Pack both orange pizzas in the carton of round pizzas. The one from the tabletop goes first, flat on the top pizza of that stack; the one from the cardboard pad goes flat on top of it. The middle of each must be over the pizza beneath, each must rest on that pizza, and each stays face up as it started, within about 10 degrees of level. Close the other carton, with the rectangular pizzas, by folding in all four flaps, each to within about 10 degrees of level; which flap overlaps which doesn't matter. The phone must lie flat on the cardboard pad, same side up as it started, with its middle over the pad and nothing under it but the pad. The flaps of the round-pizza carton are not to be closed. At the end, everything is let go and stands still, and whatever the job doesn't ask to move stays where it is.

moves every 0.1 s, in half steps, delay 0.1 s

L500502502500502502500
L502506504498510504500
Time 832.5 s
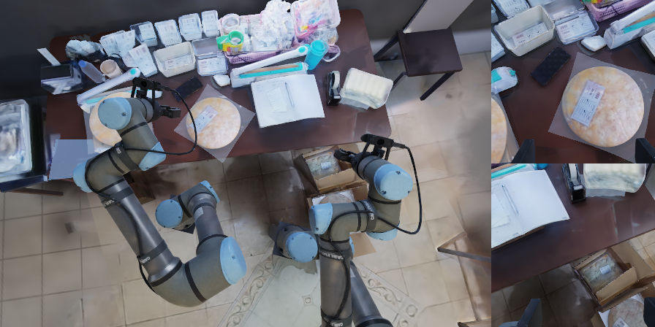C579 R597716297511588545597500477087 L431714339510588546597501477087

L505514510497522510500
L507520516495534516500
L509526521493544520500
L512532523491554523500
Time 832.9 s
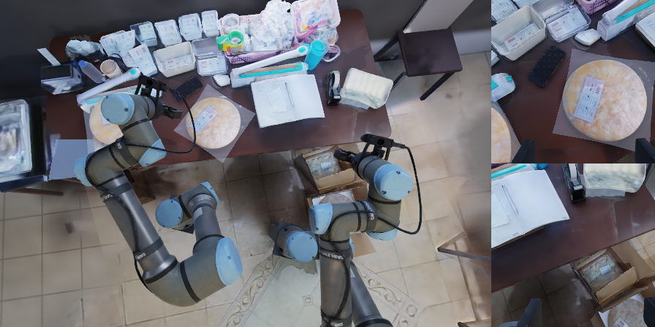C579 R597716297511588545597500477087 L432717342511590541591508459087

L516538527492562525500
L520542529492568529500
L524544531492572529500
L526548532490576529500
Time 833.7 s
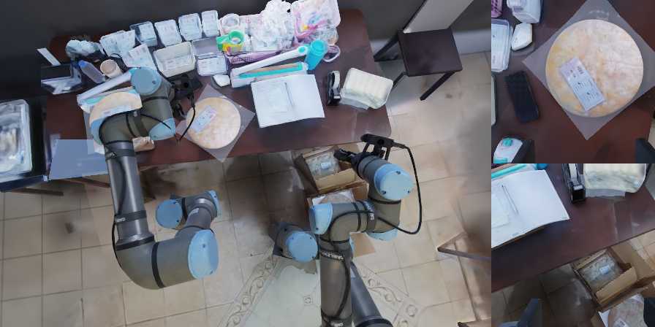C579 R597716297511588545597500477087 L441734352506598520517519403087

L532544524491564521500
L529540520493556518500
L525534516493546514500
L519524513495534510500
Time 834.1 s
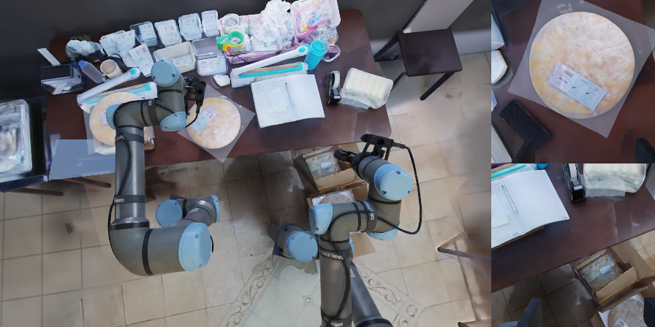C579 R597716297511588545597500477087 L447742356501599514478514403087

L510514507496520506500
L504504504498510502500
hold
hold
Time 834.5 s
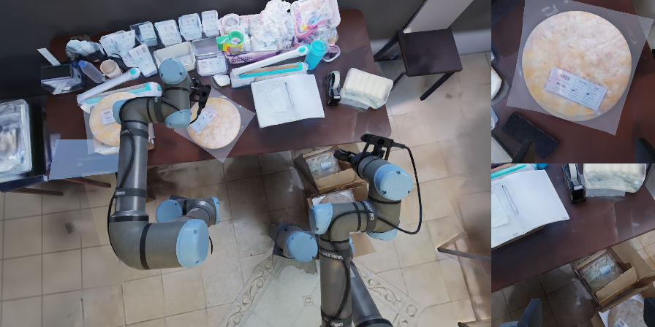C579 R597716297511588545597500477087 L448744357500599512469511406087

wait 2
L500502504
L505506510500508502500
L507514520500518502500
L514520531498528502500
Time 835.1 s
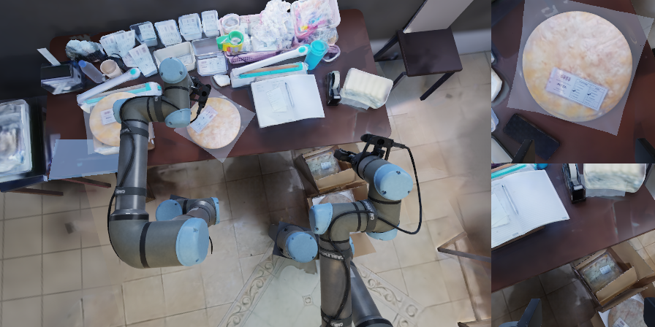C579 R597716297511588545597500477087 L449745358499599512465511407087

L517528541496536502500
L523534549496544504500
L525544552496550504500
L530552558496556504500
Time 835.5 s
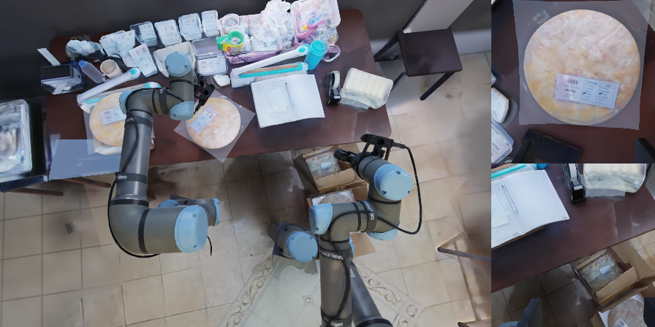C579 R597716297511588545597500477087 L452751366500600509442508419087

L534560562496560504500
L538566566496564504500
L542572565496568504500
L546578565494570504500
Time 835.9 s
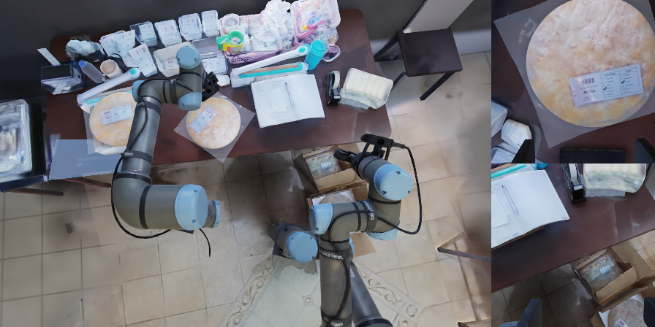C579 R597716297511588545597500477087 L458763378501600507414504449087

L548584561494570504500
L550588557496570504500
L549592553496570502500
L549592547496566502500
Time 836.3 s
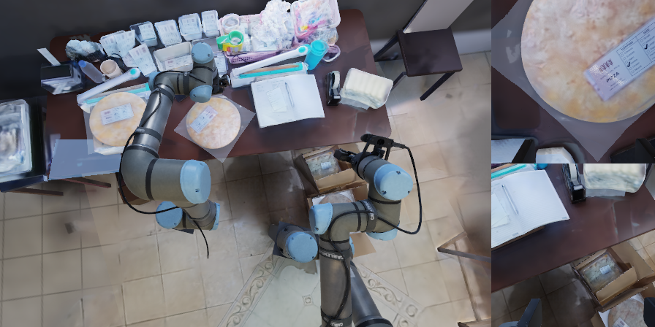C579 R597716297511588545597500477087 L467779389500600504400501491087

L549592543496564502500
L546588535498560502500
L544582531498556502500
L540574524498548500500
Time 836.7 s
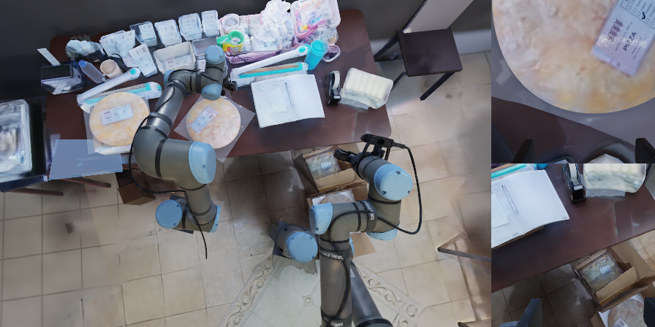C579 R597716297511588545597500477087 L475795396500600501405499530087

L535566520498542500500
L527554514498534500500
L521542511498526500500
L514526505498514500500
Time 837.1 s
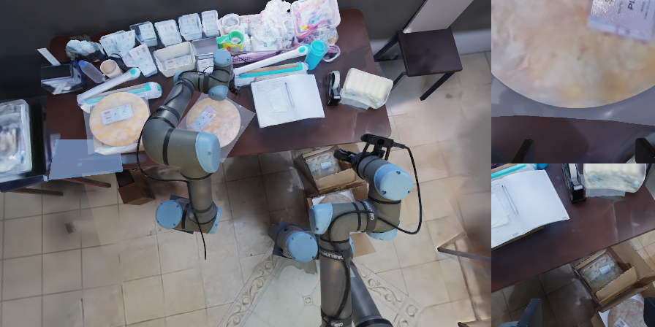C579 R597716297511588545597500477087 L481806399500600500414500551087

L508512501500506500500
L504502502
hold
hold
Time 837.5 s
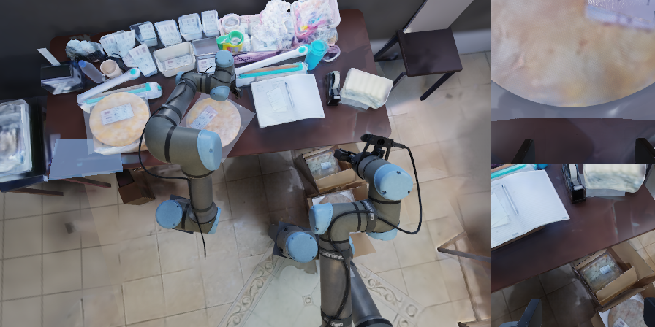C579 R597716297511588545597500477087 L482807400500600500415500553087

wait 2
L500512496
L500524494
L499534492
L501534492
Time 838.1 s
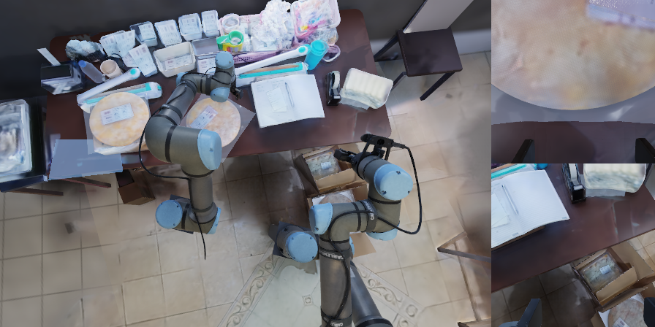C579 R597716297511588545597500477087 L481810399500600500415500553087

L501532492
L497528488
L493526484
L491526481
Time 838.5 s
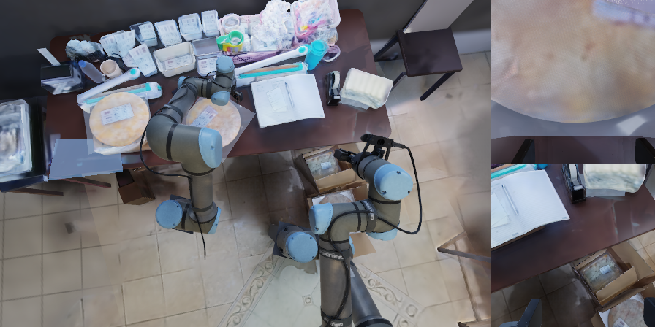C579 R597716297511588545597500477087 L481816397500600500415500553087

L491524485
L487514481
L484506477
L480500471
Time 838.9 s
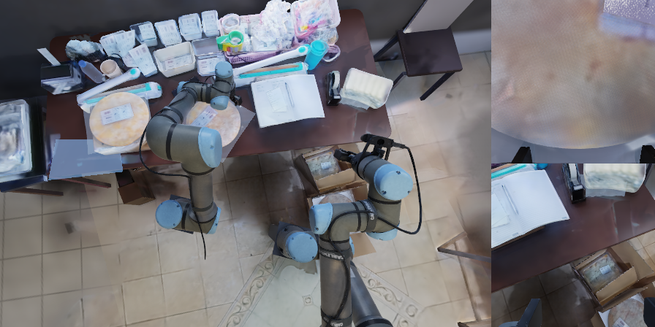C579 R597716297511588545597500477087 L479819393500600500415500553087

L482498473
L482498475
L482498475
L480496473
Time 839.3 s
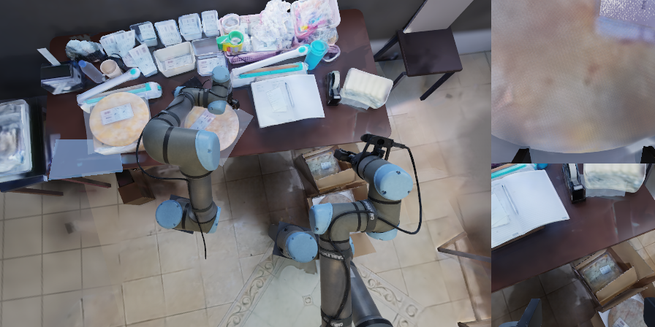C579 R597716297511588545597500477087 L476819388500600500415500553087

L480496473
L482496473
L482498475
L482498475
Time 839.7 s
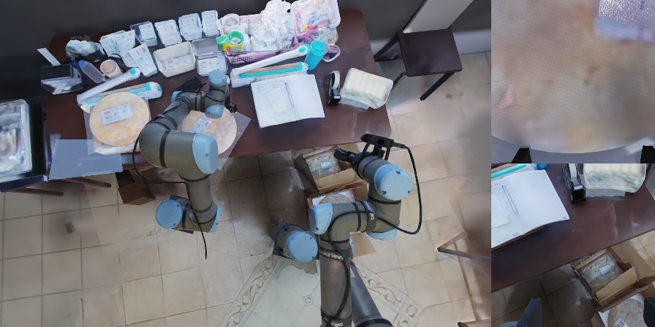C579 R597716297511588545597500477087 L473819383500600500415500553087

L482498475
L482498473
L482498473
L482498475
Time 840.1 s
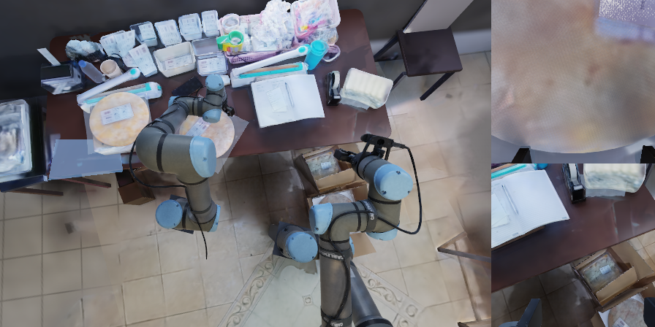C579 R597716297511588545597500477087 L470819378500600500415500553087

L482498475
L482498473
L482498473
L482498473
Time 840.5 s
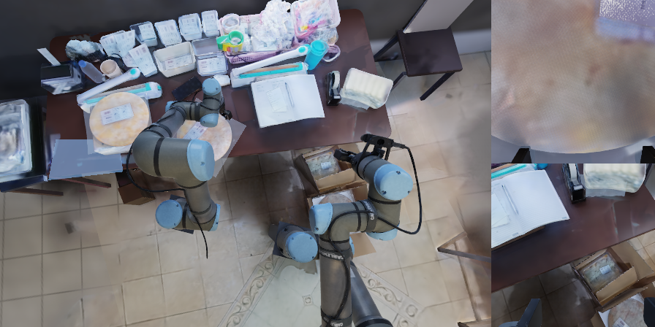C579 R597716297511588545597500477087 L467819373500600500415500553087

L482498475
L482498475
L482498475
L482498473
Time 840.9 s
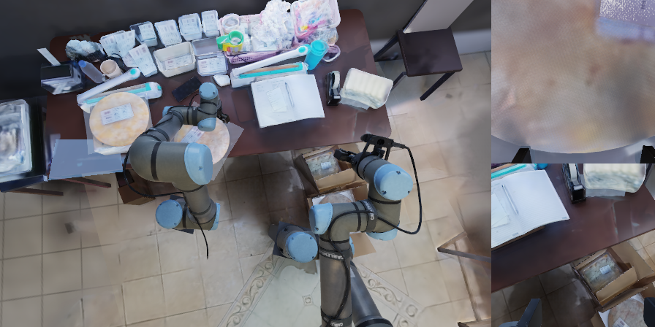C579 R597716297511588545597500477087 L464819369500600500415500553087

L480498471
L482498473
L482498475
L482498475
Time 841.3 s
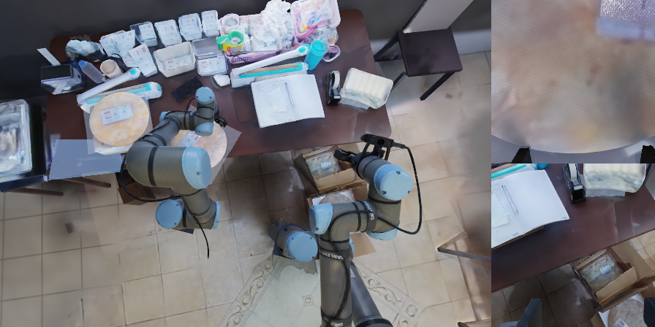C579 R597716297511588545597500477087 L461819364500600500415500553087

L482498473
L482498473
L484498475
L489488487
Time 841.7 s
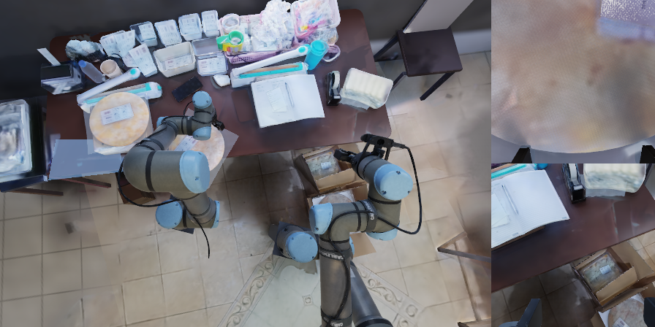C579 R597716297511588545597500477087 L458819359500600500415500553087

L498476496
L500466504
L502472504
L502474504
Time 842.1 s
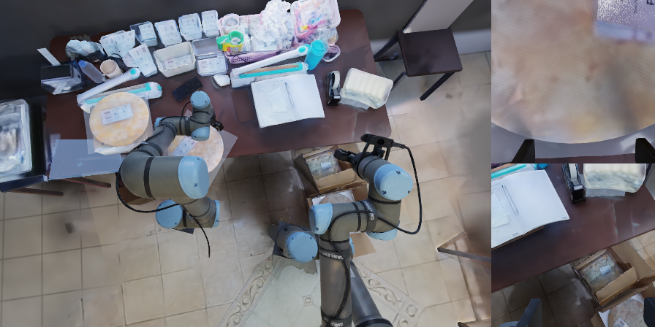C579 R597716297511588545597500477087 L457814359500600500415500553087

L502472502
L502466504
L502472504
L502474504
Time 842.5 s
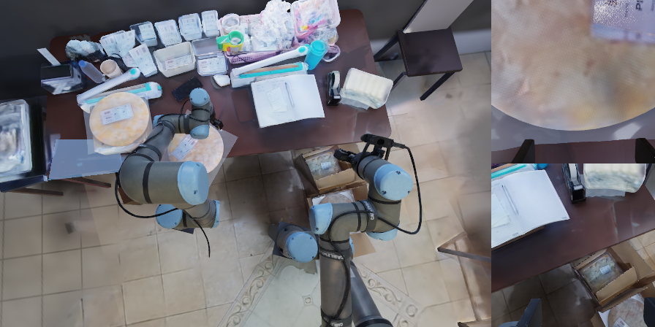C579 R597716297511588545597500477087 L458809359500600500415500553087

L502472504
L502466504
L502472504
L502484502
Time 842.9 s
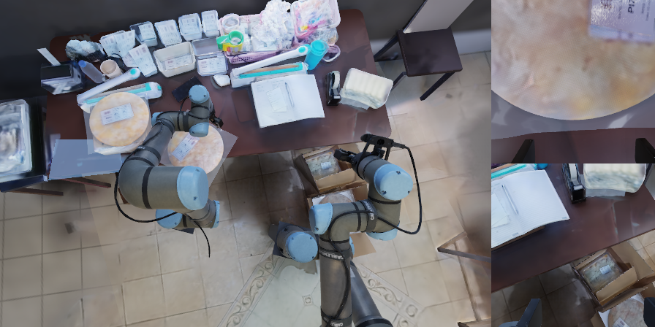C579 R597716297511588545597500477087 L458804360500600500415500553087

L502494502
L502498500
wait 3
L492498503
L471492512500496500500
L438482526500490500500
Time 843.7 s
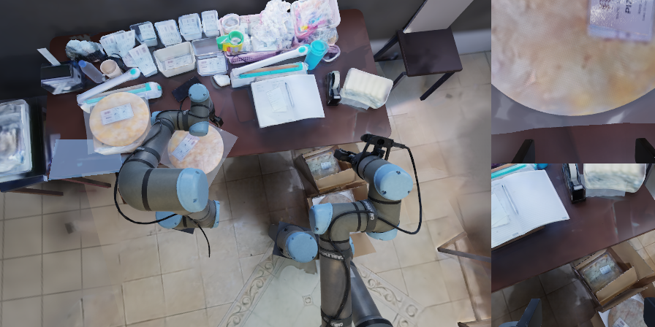C579 R597716297511588545597500477087 L456803360500600500415500553087

L402470540500482500500
L369462546500478500500
L337452547500472500500
L308444538500470500500
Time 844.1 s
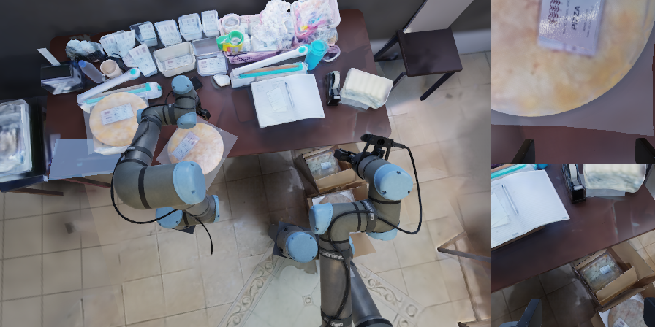C579 R597716297511588545597500477087 L434797368500600500409500541087

L281436524500466500500
L258430504500462500500
L240424479500458500500
L232418449500458500500
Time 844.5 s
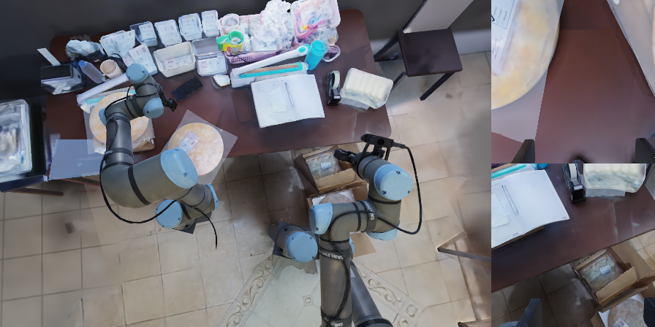C579 R597716297511588545597500477087 L391784370500600500402500518087

L230414417500458500500
L236410387500456500500
L248410356500456500500
L269408330500456500500
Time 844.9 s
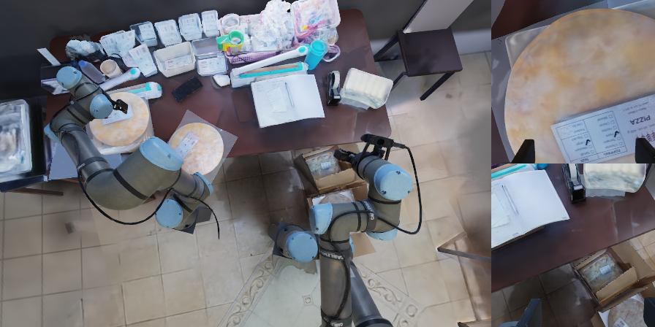C579 R597716297511588545597500477087 L343768351500600499400500490087

L291410309500456500500
L321412295500458500500
L350416289500460502500
L380420291500464502500
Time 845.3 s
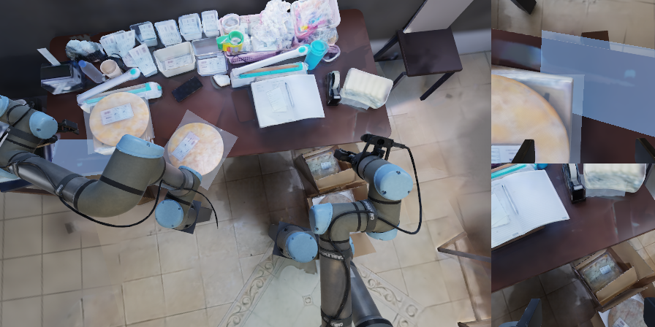C579 R597716297511588545597500477087 L308752314501600500407500464087

L407426302500466500500
L432436318500470500500
L454444341500474500500
L472456370500480500500
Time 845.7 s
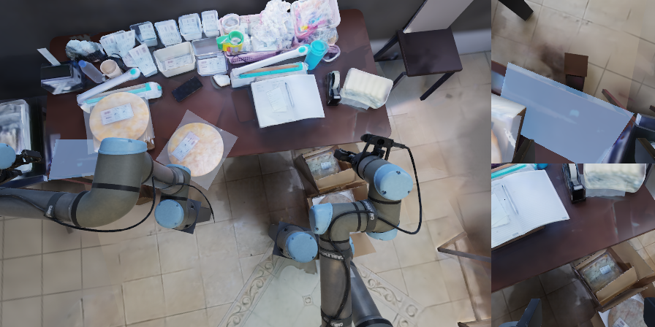C579 R597716297511588545597500477087 L294740280500600500416500446087

L482466403500486500500
L490480443500490500500
L496490474
L500496494
